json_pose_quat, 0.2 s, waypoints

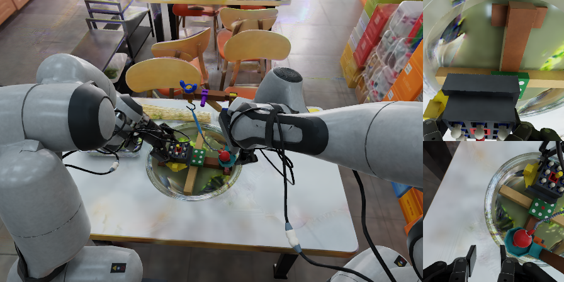R 403 -39 232, 2 27 -96, 92 37 12, 35. L 510 187 94, -1 -62 -79, 100 -6 3, 79. Camera -120 -2 952, 63 5 -78, 8 -100 0
{"right": {"position": [0.403, -0.039, 0.232], "rotation": [0.066, -0.550, -0.824, -0.118], "gripper": 0.035}, "left": {"position": [0.510, 0.187, 0.094], "rotation": [0.234, 0.693, 0.643, -0.227], "gripper": 0.079}}

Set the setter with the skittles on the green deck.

{"right": {"position": [0.398, -0.044, 0.242], "rotation": [0.022, -0.528, -0.844, -0.090], "gripper": 0.036}, "left": {"position": [0.538, 0.157, 0.100], "rotation": [0.228, 0.693, 0.643, -0.235], "gripper": 0.039}}
